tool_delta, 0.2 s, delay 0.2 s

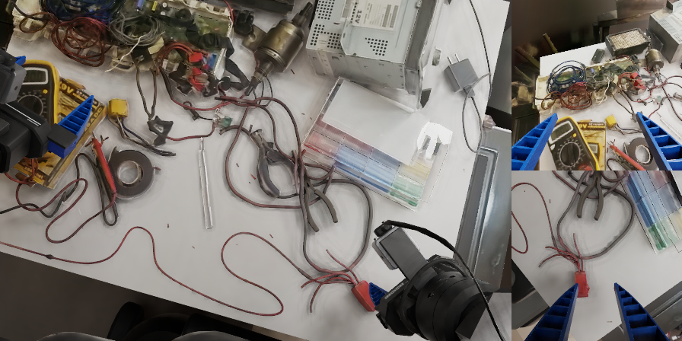R 191 917 -8, -23 95 23, 80 5 60, 47. L -267 807 243, 40 61 69, 86 1 -50, 102. Camera 1000, 0 99 16, 100 0 0

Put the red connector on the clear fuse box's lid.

R490487507506493493499
